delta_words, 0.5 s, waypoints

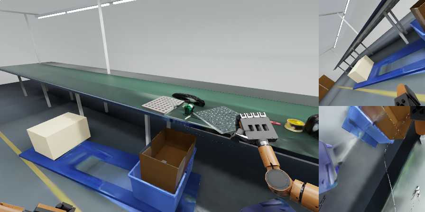R 434 470 723, -5 83 55, -64 40 -66, 36, tips -96 -78 145, -95 -113 148, -71 -130 146, -37 -90 43, -19 -109 34. L -498 783 492, -27 38 88, 96 7 26, 151, tips -94 46 167, -183 208 115, -159 231 111, -37 91 42, -18 109 35. Base. Camera 491, 0 40 92, 100 1 0

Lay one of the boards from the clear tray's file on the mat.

R down 16 close 1i500500500m500500500r500500500l500500501 L right 0t500500500i500500500m500500500r500500500l500500499 B500500500
